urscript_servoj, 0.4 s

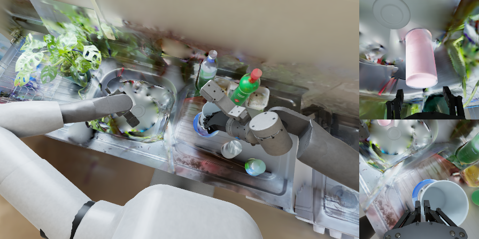R joints 126 44 -117 -126 124 41 -17, 346 -1 359, 29 47 -83, 87 -49 3, 6. L joints -107 68 139 -115 32 29 -69, 391 427 167, 30 47 -83, -85 53 0, 71. Camera 141 38 923, 30 8 -95, 27 -96 0
servoj([2.2033, 0.7604, -2.0366, -2.1944, 2.1576, 0.7228, -0.2906]) # right
rq_move(232) # right
servoj([-1.8720, 1.1827, 2.4278, -1.9995, 0.5631, 0.5118, -1.1973]) # left
rq_move(5) # left

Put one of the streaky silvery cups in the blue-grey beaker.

servoj([2.1512, 0.7531, -2.0677, -2.2056, 2.1052, 0.6779, -0.3027]) # right
rq_move(255) # right
rq_move(0) # left
